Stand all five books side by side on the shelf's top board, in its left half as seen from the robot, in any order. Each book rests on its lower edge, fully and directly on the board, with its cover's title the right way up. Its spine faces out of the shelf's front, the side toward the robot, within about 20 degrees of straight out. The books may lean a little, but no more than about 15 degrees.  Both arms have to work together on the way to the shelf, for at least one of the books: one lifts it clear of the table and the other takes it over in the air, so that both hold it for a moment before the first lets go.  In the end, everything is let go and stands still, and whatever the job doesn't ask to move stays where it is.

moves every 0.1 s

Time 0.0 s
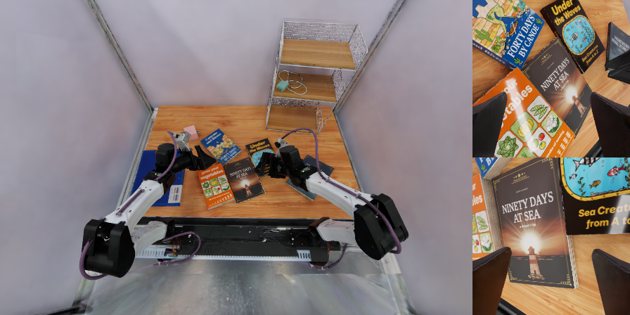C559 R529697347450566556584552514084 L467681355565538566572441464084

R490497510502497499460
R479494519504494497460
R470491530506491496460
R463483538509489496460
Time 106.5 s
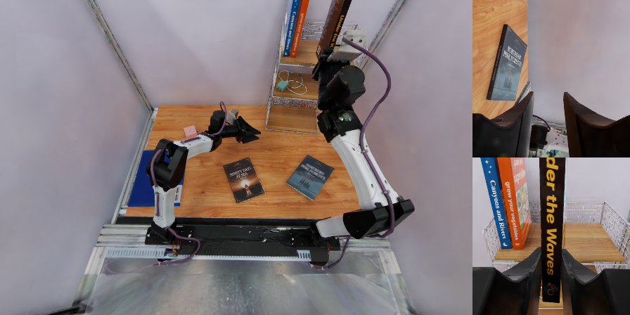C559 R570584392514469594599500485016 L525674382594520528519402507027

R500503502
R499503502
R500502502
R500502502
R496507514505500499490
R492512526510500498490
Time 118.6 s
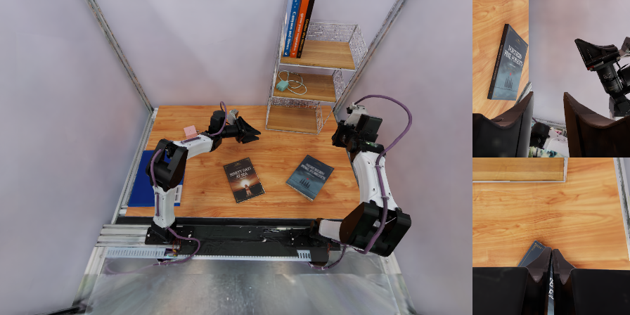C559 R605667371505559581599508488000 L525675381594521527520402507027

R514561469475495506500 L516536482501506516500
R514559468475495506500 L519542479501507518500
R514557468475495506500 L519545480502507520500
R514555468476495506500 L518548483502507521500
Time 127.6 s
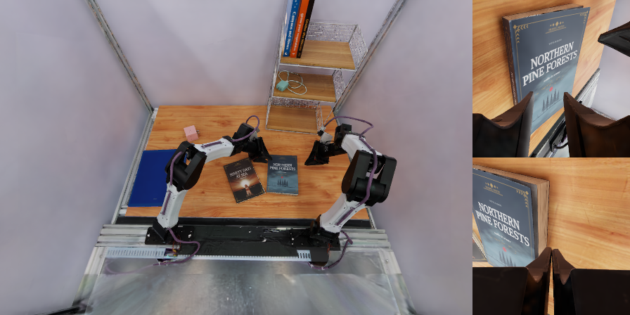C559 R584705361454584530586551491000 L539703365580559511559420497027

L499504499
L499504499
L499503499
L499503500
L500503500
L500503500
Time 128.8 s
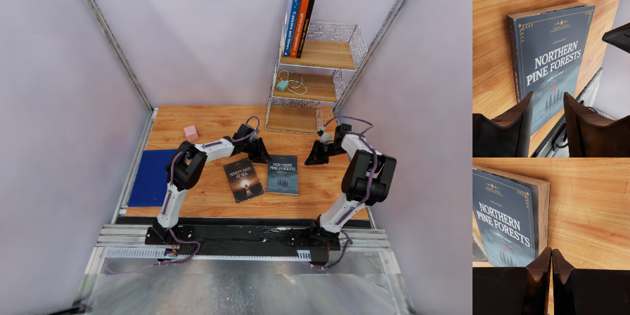C559 R584705361454583530586551491000 L538705365580560510560420496027

R484525497500504500500 L498527502500506500500
R481530493499504500500 L497530504500507500500
R484524496500504499500 L497521505501505499500
R490518500501504499500 L499511507503503498500
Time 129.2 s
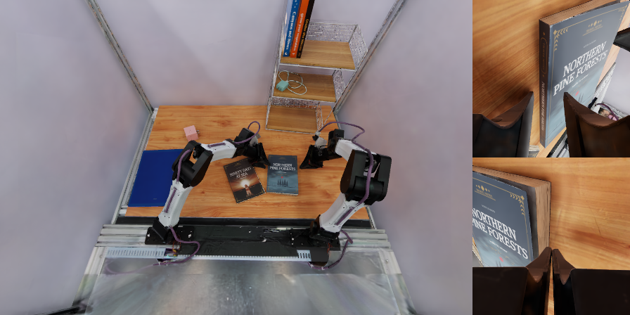C559 R580712359453583529585552489000 L538715364579562503562422495027

R495514502501503498500 L501503507503501497500
R497513501501503498500 L502502507504500497500
R497514498 L502505506503500498500
R496517495 L502507505
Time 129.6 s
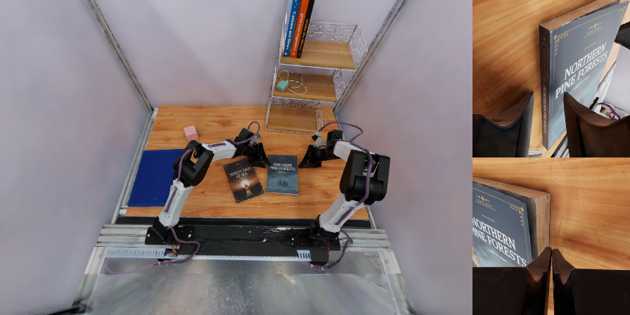C559 R579713361454582533585552489000 L538715364580560503560421493027

R494516494497501498500 L505509504
R492515494497501498500 L507510503
R489513495497501498500 L513510501
R488511494497501499500 L516510501
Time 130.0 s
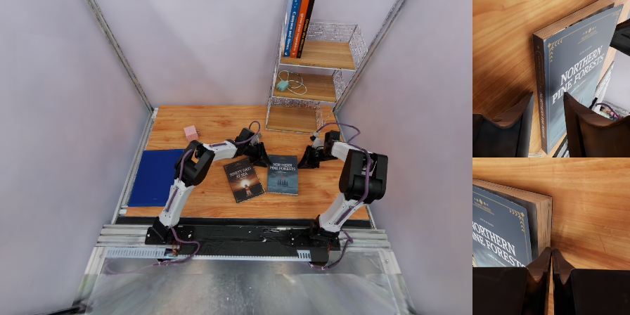C559 R577715362454582533585552490000 L540715365581558503558419491027

R489510494497501499500 L518508499500498501500
R489509494497501499500 L518506498
R487507493 L514496497499498496500
R486506492 L512485496498498491500
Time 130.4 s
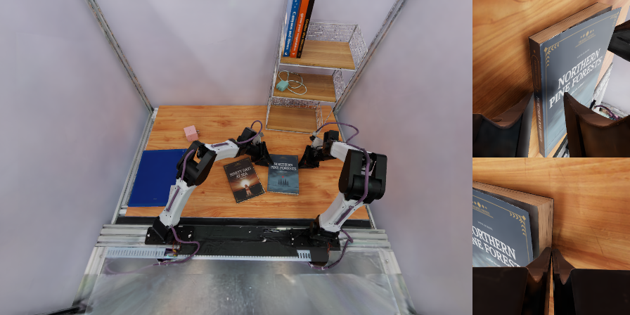C559 R578716362457584534586549488000 L542715366581558503558419492027

R485505492497500502500 L512473495497499485500
R485504492498500502500 L512461495496501479500
R484504492498500503500 L513454494496503477500
R484503491498499503500 L515447494497504475500
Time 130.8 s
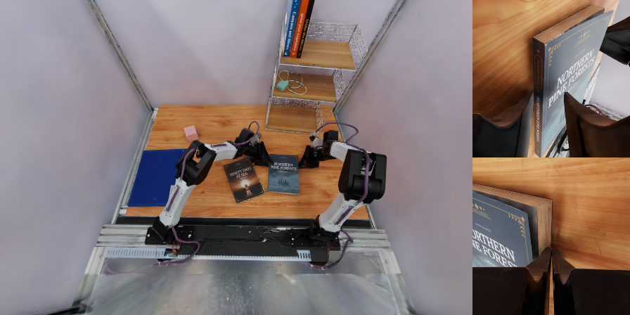C559 R578716362458584534587548488000 L542714367586551503551414498028

R484503491498499503500 L516446493499505477500
R484502492498499503500 L516448493501505479500
R484501492498499504500 L517450492503505481500
R484501491498499504500 L519452491503505482500
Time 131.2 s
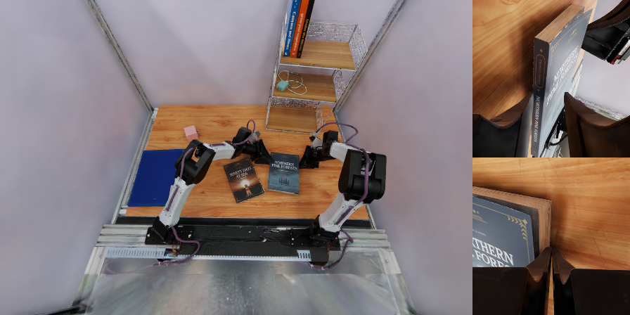C559 R578717362459584534587548487000 L543710368590543501543410502028

R484500492498498504500 L521451489503506481500
R484500491498498504500 L523450487503507479500
R483500491498498504500 L526450486503508479500
R483500491498498504500 L528451484503508479500
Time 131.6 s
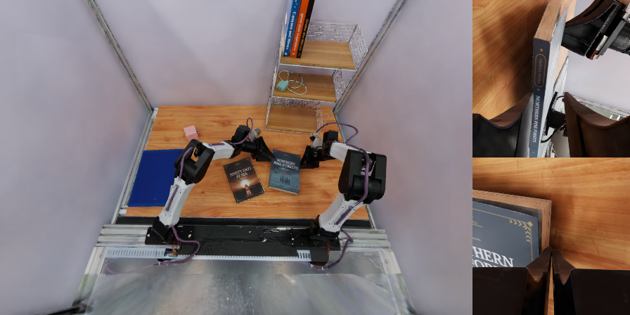C559 R578717363460585534587547486000 L544704369594533500533406503028

R482500491498498505500 L529456484503508483500
R481500491498497505500 L531461485503507486500
R481500491498497505500 L533466486503507489500
R481500491498497505500 L534472486503506492500
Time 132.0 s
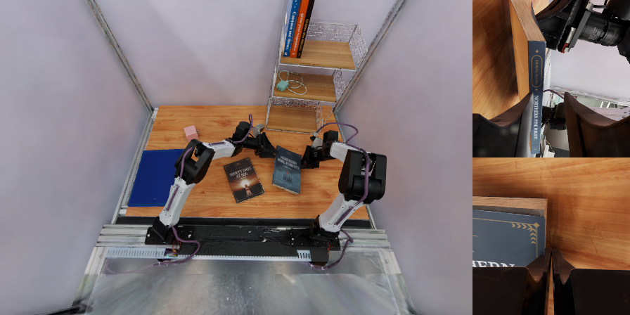C559 R579717363460585534587547486000 L548694368597522495522402500028

R481500491498497505500 L534480487502504495500
R481500491498497505500 L531490488500503498500
R481500491498497505500 L527499489498502501500
R482500491498497505500 L524506492496501503500
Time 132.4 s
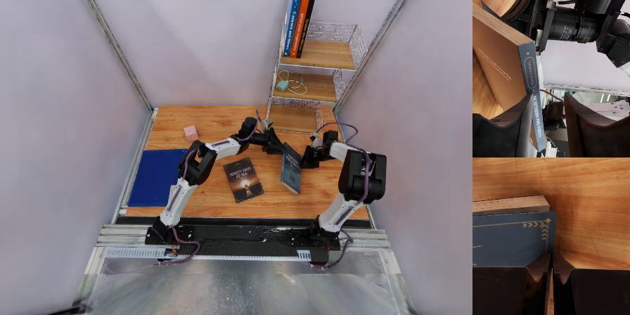C559 R579717363460585534587547486000 L555685367598516491515401494028

R482500491498497505500 L522511493494501505500
R482500491498497505500 L521513494494501505500
R483500491498497505500 L522514493493501506500
R485500491498497505500 L523516493493500506500
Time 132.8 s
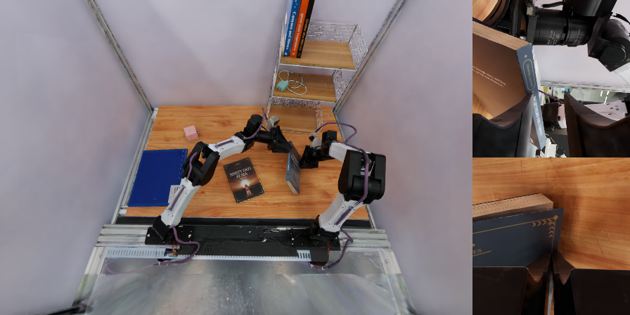C559 R577717363460585534587547487000 L562681366598514486513401492027

R487500491498498505500 L522518493493500507500
R489500491498498505500 L520520494493499507500
R491500492498499504500 L514523496493498508500
R494500493498499503500 L509525499493497508500
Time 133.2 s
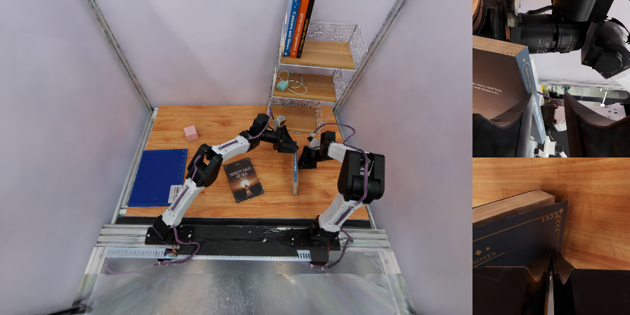C559 R575717362456584533586549488000 L567679364598513483512401492027

R497499494 L505526501493497508500
R500498494 L503527502493496507500
R505491491498500498500 L502526502493496507500
R509483487498500495500 L502526502494496507500
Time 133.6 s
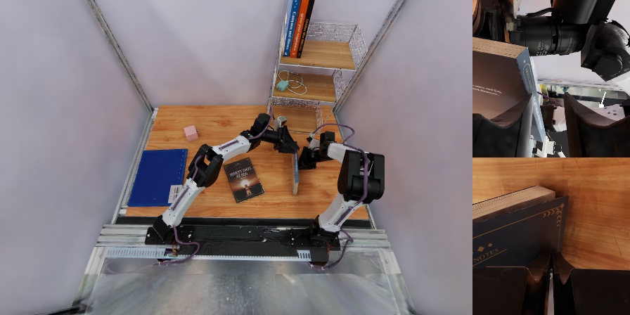C559 R574716360455584531585550488000 L568679364597514483513401493027

R515472482498501491500 L502526502494496507500
R522463481500501487500 L501526502494496507500
R524460480502502484500 L501525502495497506500
R525461479503503483500 L501525502496497506500
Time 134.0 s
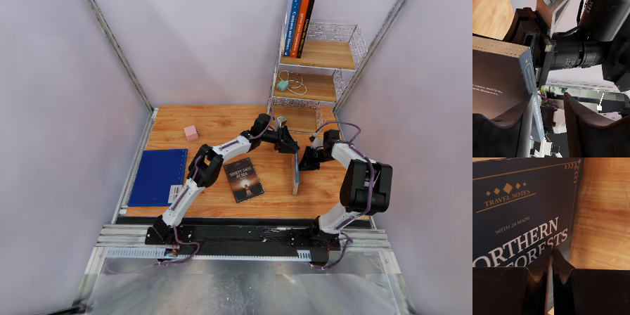C559 R574706354458585531587547487000 L568679364598514483514401495027

R523462478504505483500 L500524502496497506500
R521463476504506483500 L500524501496497506500
R518465473504507483500 L500524501496497506500
R516466472503508483500 L500524502496498506500
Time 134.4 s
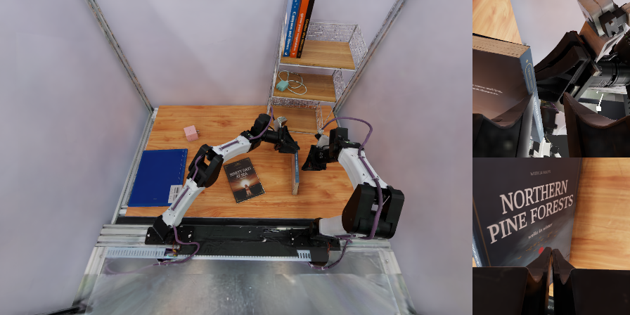C559 R575693348467586538591540489000 L568679364598515484514401495027

R516468471502509484540 L500524502497498506500
R517468472502510484540 L500524501497498506500
R518467473502511484540 L499524502497498505500
R518464474502511484527 L499524501497498505500
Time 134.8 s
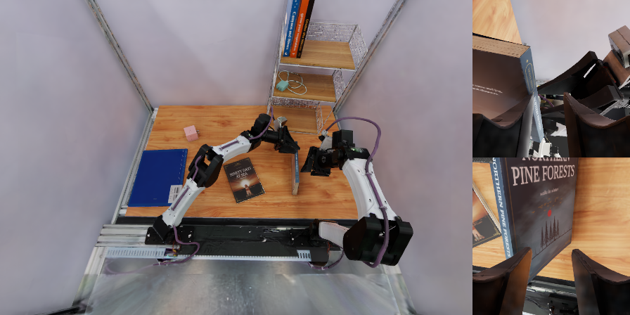C559 R574683338475588541593533486046 L568679364598515484514401495027

R518461477504511484523 L499524502497498505500
R518457480505511484513 L500524501497498505500
R509465485505510483500 L500524501497498505500
R502474489503510482500 L499524501497498505500
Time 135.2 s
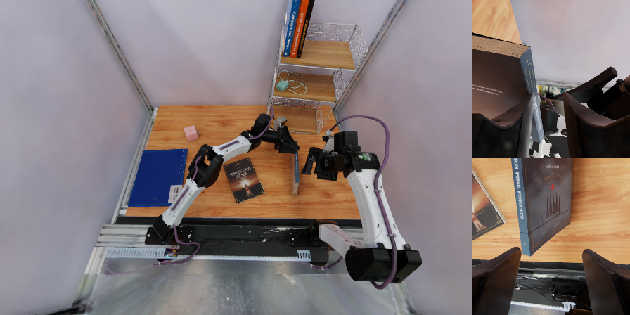C559 R572673331484588545595526485064 L568679364598515484514401496027

R495487497502509482500 L500524501497498505500
R496493503502511483500 L499524501497498505500
R501494510503512485500 L499524502497498505500
R505493514505513486500 L499524501497498505500
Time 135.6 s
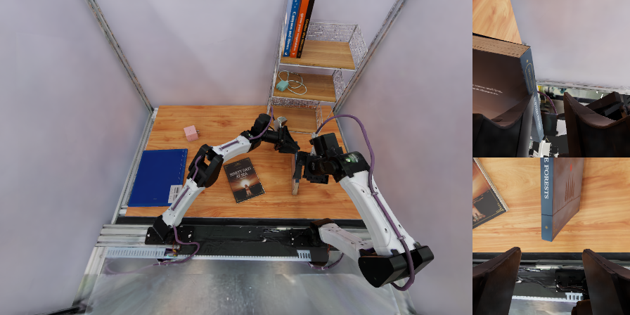C559 R564674327490591541598517486064 L568679364598515484514401496027

R507492516506512487500 L499524501497498505500
R508490516507511488500 L500524501497498505500
R508489517507509489500 L500524501497498505500
R508489517507509490500 L499524501497498505500
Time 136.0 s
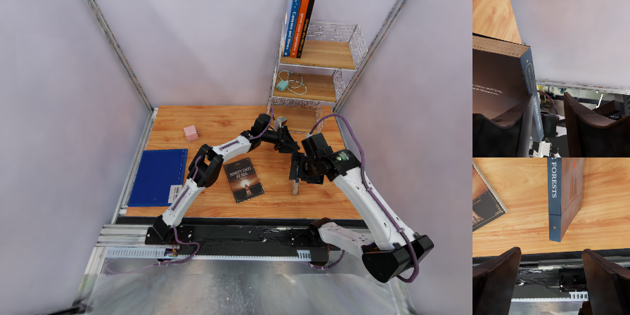C559 R561675327495592540598512483064 L568679364598515484514401496027

R508490517507508490500 L499524501497498505500
R507490517507508490500 L499524501497498505500
R509489517508507491500 L500524501497498505500
R511488517508507492500 L499525501497498505500
